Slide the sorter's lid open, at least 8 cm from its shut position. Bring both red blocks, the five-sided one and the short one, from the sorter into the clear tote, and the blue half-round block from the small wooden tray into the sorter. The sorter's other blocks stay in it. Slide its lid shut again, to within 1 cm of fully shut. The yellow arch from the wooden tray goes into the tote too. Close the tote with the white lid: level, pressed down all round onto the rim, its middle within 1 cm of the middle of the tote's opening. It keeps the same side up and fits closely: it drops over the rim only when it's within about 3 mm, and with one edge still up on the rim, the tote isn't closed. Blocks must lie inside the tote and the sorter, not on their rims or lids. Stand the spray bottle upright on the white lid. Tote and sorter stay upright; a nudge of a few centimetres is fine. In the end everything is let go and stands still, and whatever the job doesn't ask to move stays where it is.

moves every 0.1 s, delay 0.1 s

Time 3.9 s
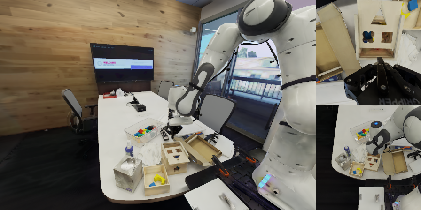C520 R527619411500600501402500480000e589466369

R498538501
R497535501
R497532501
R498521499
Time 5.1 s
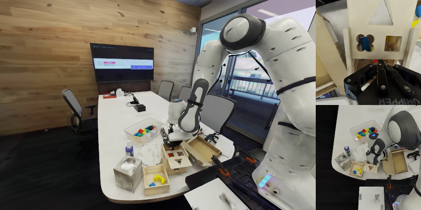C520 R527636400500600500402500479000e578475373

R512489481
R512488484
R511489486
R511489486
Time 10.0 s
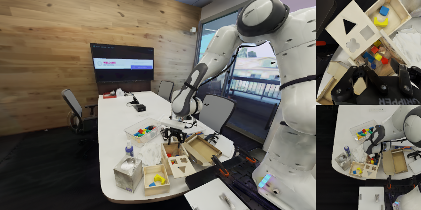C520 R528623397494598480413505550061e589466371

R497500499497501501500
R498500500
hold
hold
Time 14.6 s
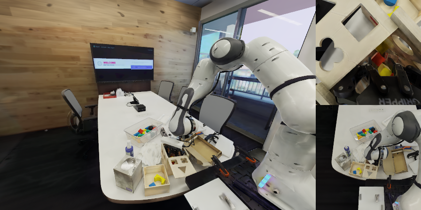C520 R527654394491595472415507552047e579491390

R501500501500500500471
R501500501500500500474
R500500500500500500484
R500500499500500500484
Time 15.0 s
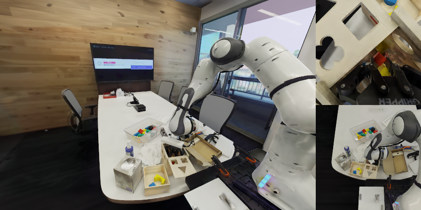C520 R528654394491595471415507551035e580491390

R500500499500500500484
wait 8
R501497499500499497490
R503494499499499495490
R504490499500497495490
R505486500501497496490
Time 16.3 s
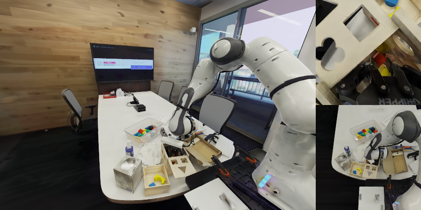C520 R528653393492595470414509550035e580490390

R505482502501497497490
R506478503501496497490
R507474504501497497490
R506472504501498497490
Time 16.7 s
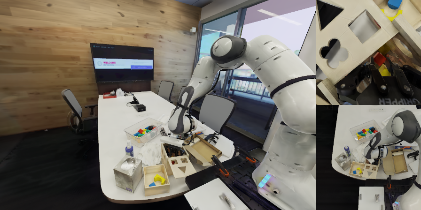C520 R528651393495595468412511547035e580488388

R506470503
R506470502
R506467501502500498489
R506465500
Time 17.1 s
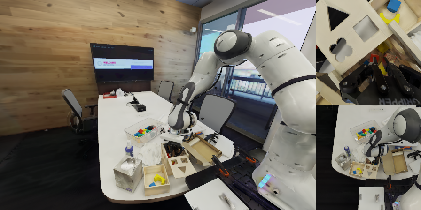C520 R528645394496595468412512546020e581484386

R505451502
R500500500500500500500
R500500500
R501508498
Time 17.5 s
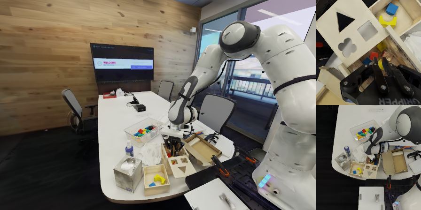C520 R528639395497595469411512544019e583479382

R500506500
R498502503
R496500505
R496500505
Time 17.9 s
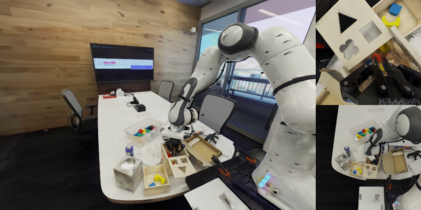C520 R529641393498595467411513544019e583480383

R496500505
R497500505
R497500504
R498500503
hold
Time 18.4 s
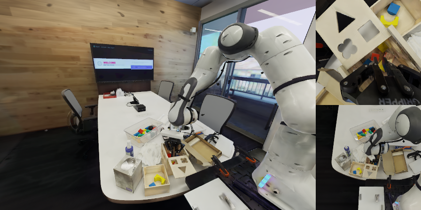C520 R529641394497595468411512545019e583480383

hold
hold
hold
hold
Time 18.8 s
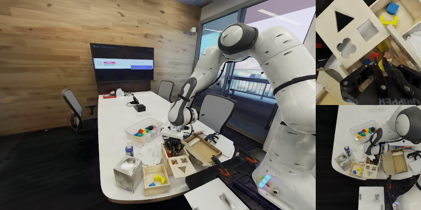C520 R528641394496595468412512545019e583480383

R503504497497499497520
R505507496493498494520
R507511494491498492517
R506513495489498491507
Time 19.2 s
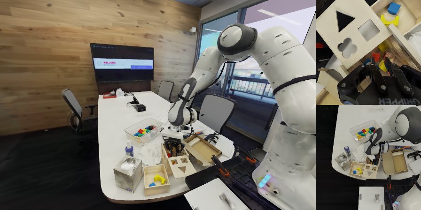C520 R530642394499594465412516544039e582482384

R504515496492498493500
R502517498495499495500
R501518498497500497500
R502518497498501497500
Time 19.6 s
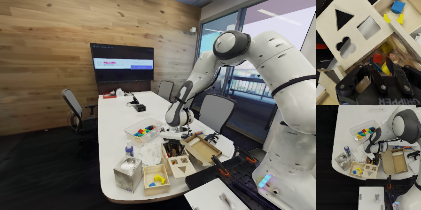C520 R530646393503592460412522543039e580486386

R501517498498502497500
R499516499499503497500
R498512499500503497500
R499511499501503497500
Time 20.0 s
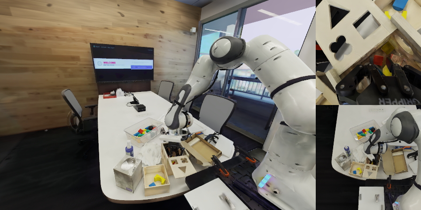C520 R530650392503591458413523544039e578490388

R500511500502504497500
R500509500503503497500
R501510500504503496500
R501510500504504496500
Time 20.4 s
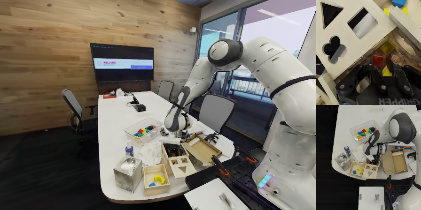C520 R530653392504591460414524546039e576492388

R500507500504503496500
R499504500502502497500
R500502500502502498500
hold
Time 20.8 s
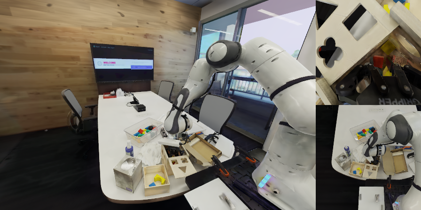C520 R530655392505592462415524547039e574492387

hold
hold
hold
hold
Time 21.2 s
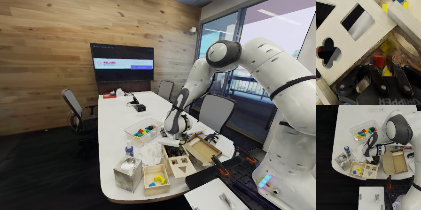C520 R530655392505593462416524549039e574492387

hold
hold
hold
hold
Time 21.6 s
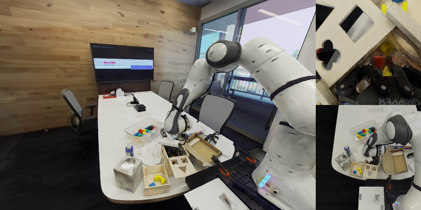C520 R530655392505593463417525549039e574493386

hold
hold
hold
hold
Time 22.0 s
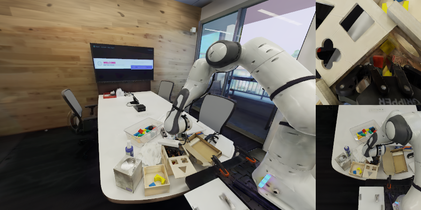C520 R530655392506593463416525549039e574493386

R500499500499500500480
R500499500499500500480
R500499500499500500483
R500499500499500500490
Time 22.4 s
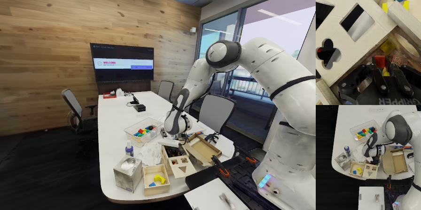C520 R530655392506593463416525549029e574493386

R500499500499500500490
R500499500499500500490
hold
hold
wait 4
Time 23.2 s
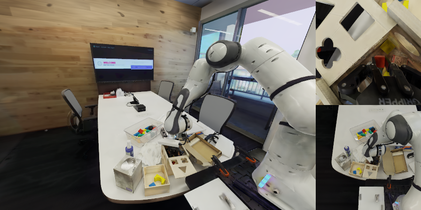C520 R530655393506593463417525549029e574493387

hold
hold
hold
hold
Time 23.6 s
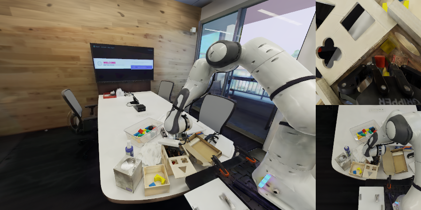C520 R530655392506593462417525549028e574493387

hold
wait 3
R499497499499500502490
R498494498497500503490
R499490498497499504490
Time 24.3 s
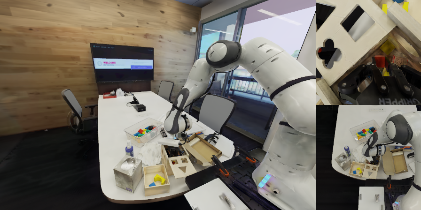C520 R530655392505592462416525548028e575492387

R501487498497498504490
R502483499497497505490
R503479498498496505490
R503475498499496505490
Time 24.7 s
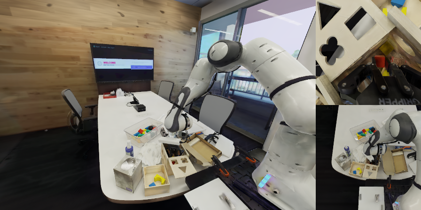C520 R529653392502591459413522545028e578491389

R503473498500496505490
R504471497501497503490
R505471496
R505468497
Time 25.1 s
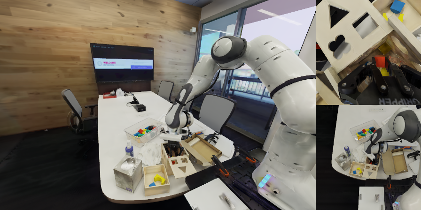C520 R529647393500591459411519541028e581488389

R504465498
R504451502
R504438505
R504426508501501500490
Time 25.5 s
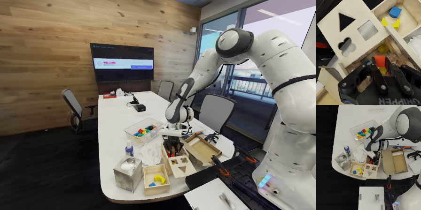C520 R528639395501591459410519540028e584482385

R503418510
R495426522506497500490
R487438533510493501490
R477460545514488500490
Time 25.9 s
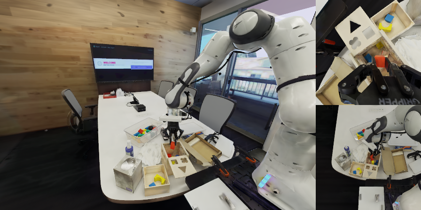C520 R527619402501592462409517538028e589471378

R470479554516484500490
R465493559517482499490
R461501562518482499490
R459506564518481499490
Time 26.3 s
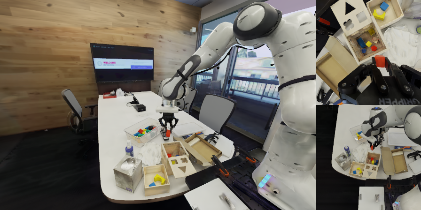C520 R520609418506598479404511525028e588469375

R456508565518481499490
R454508566518480502490
R451507567517480505490
R450506569518479507490
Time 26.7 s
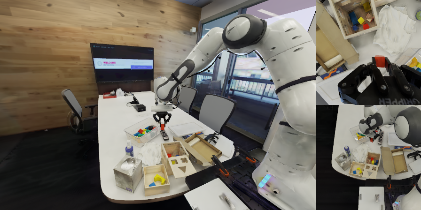C520 R510609437509600498401509507028e582476378

R450506570518479508490
R449505569518479508490
R448505568518478509490
R449505561517480508490
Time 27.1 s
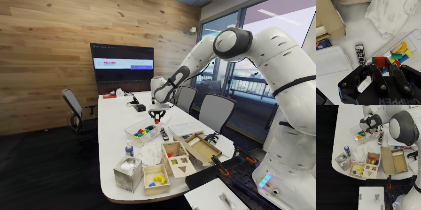C520 R500609458502599516401504488028e577484382

R452505556516481508490
R459504542513485506490
R464503532510488505490
R472502518507492504490
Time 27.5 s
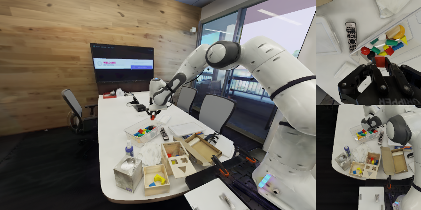C520 R491609473493596528404501473028e574492387

R477501510505494504490
R481500504504496503490
R484500501503496503490
R485500500503497503490
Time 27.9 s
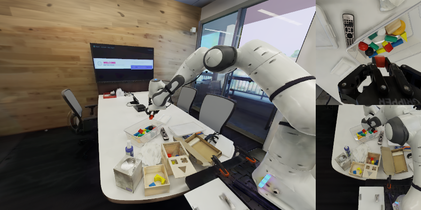C520 R489610477491595531405501469028e573496388

R485500500503497503490
R488501499502498502490
R492501499
R496501500
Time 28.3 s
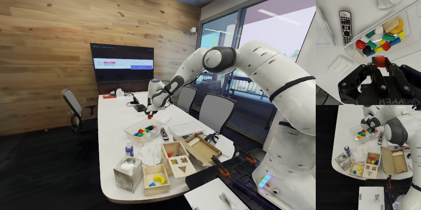C520 R485610477489594533406500467028e572496388

hold
hold
hold
hold
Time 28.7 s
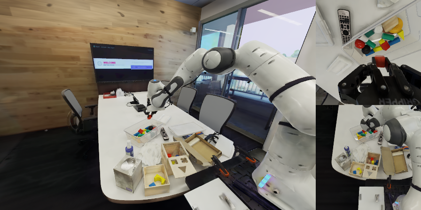C520 R485610477489594533406500467028e572497388

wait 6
R498514504
R496528509
R495537514
R493544518
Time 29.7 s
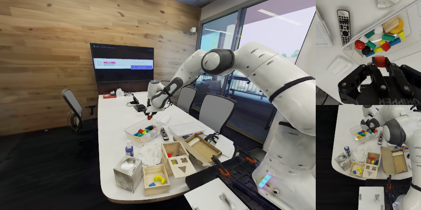C520 R485613478489594532405500467028e571500388

R491547522
R490544523
R489544523
R489545523
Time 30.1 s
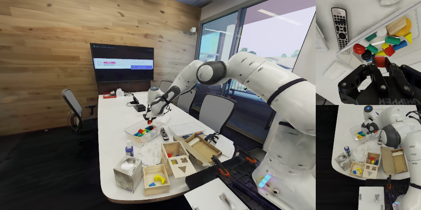C520 R484626481489594531405500468028e569512392

R489540521
R491538517
R494534513
R496528510
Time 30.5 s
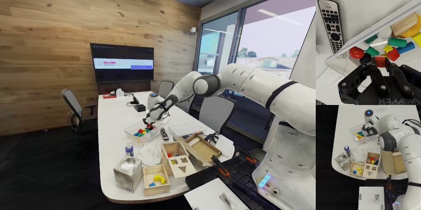C520 R482640486488594532406499467028e568527393

R497522507
R498518505
R499514503
R499512502
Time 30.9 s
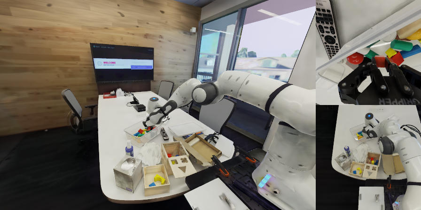C520 R482646487487594533406498467028e568535393

R499509501
R499508501
R500508500
R500509499
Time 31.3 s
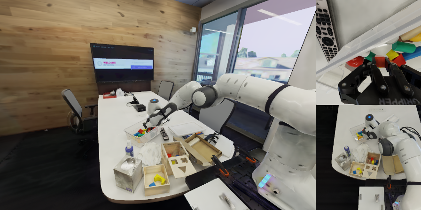C520 R482649487487593533406498467028e568539393

R500508498
R500506499
R500503499
hold
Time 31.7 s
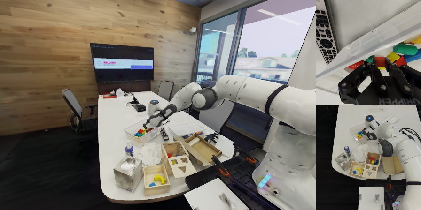C520 R482651487487593533406498467028e568541393

hold
hold
hold
hold
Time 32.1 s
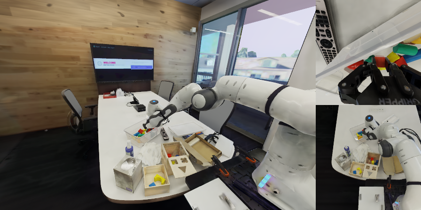C520 R482651487488594532406499467028e568542393

hold
hold
hold
hold
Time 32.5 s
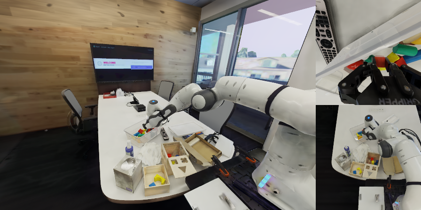C520 R482651487488594533406500467027e567542392

hold
hold
hold
R500500500500501501514
R500500500500501501510
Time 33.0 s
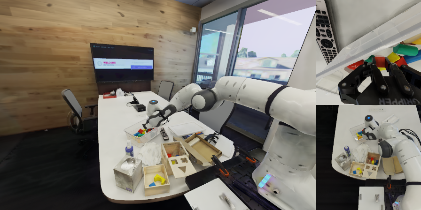C520 R482651487488594533406500467027e568542392

R500500500500501501510
hold
hold
hold
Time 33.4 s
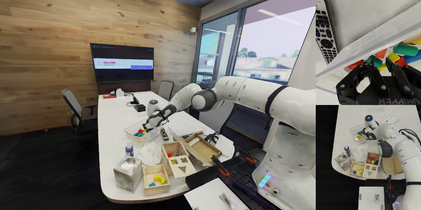C520 R482651487488594533405500467037e568542392

hold
hold
hold
hold
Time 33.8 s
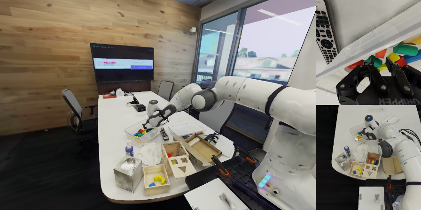C520 R482651487488594533405499468037e568542392

R500490499
R500480499
R505458494500497499500
R510437489499495498500
